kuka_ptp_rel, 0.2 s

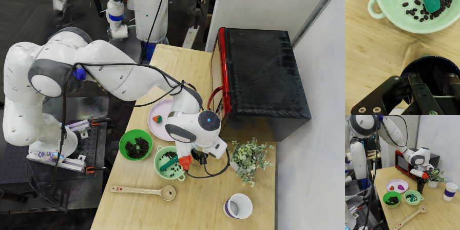R joints 11 31 -23 -107 17 137 -28, 628 -117 108, 0 0 -100, -9 100 0, 29. Camera 491 -404 1056, 4 46 -89, 100 -7 1

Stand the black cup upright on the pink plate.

PTP_REL {A1 0.07, A2 -0.20, A3 -0.09, A4 0.08, A5 -0.12, A6 -0.29, A7 0.09}
GRIP(29.0)
